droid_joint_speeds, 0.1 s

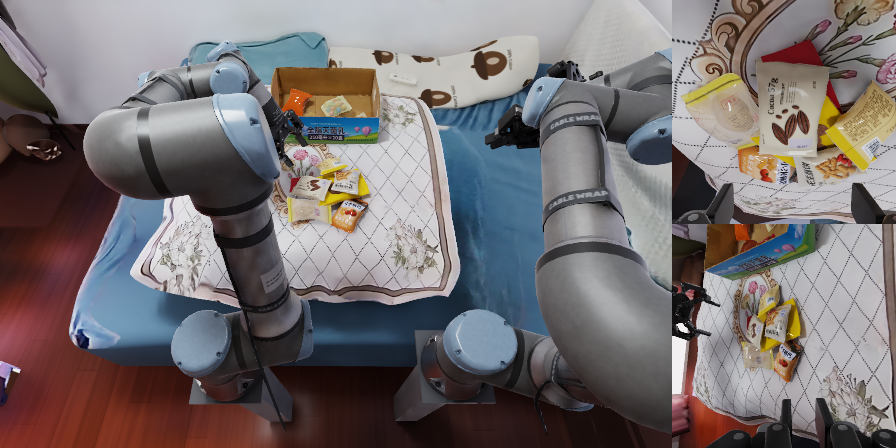R joints -108 -76 -112 -80 133 -13, 388 -330 330, 23 65 -73, 1 -75 -66, 20. L joints -78 -108 -97 -89 64 -49, 522 113 145, -27 -50 -82, 91 -42 -4, 81. Camera -192 -9 931, 53 2 -85, 0 -100 -2

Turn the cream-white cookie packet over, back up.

[0.00, 0.00, 0.00, 0.00, 0.00, 0.00, 0.77, 0.13, -0.31, -0.05, -0.10, -0.26, 0.30, 0.08]
